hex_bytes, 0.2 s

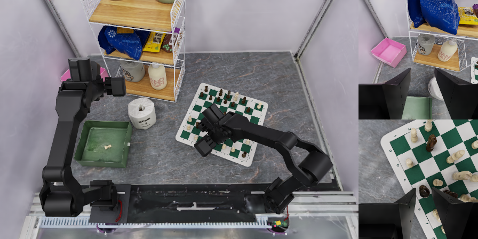R 102 900 416, -22 94 26, 75 0 67, 27. L -288 660 528, -1 65 76, 100 0 1, 39. Camera 946, -3 87 50, 100 3 0

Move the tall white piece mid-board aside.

81180C7AB800800800B13800800800800800800889
